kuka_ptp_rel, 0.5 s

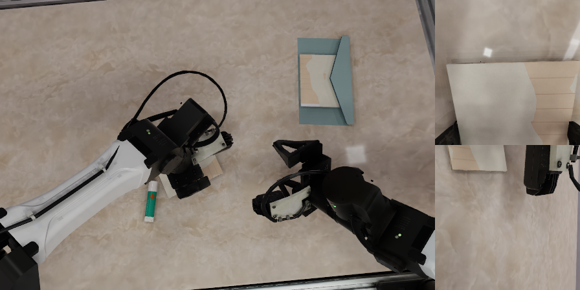R joints 48 80 34 12 6 -66, 272 -126 104, 62 52 -58, 64 9 76, 90. L joints -47 128 96 -50 4 23, 306 57 14, 6 -15 -99, -94 -34 0, 92. Camera 156 -6 752, 25 0 -97, -9 -100 -2

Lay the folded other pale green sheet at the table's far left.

L: PTP_REL {A1 0.98, A2 -2.32, A3 4.72, A4 -6.33, A5 0.16, A6 1.00}
L: GRIP(87.3)
